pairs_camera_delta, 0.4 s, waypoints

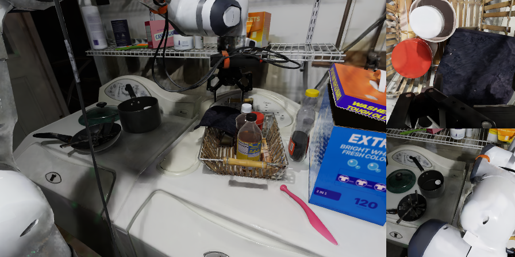R 124 -94 715, 5 86 50, -99 -2 14, 85. Camera 463, -6 -86 -51

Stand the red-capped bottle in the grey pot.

position x=+81 y=+10 z=-16 rotation rx=+0.6 ry=+6.2 rz=+3.1 grip=-1
